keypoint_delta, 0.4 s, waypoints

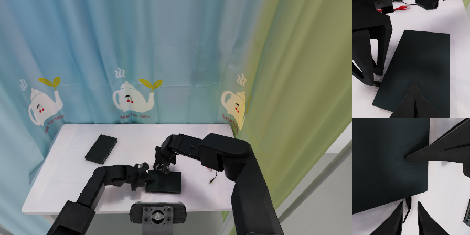R -70 864 556, -50 85 -15, -87 -50 6, 19. L -84 865 490, 81 54 21, 19 8 -98, 0. Camera 901, 2 70 72, 100 -3 0

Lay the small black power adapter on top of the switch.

R533468504510509528504507563 L495520491493511494493513494
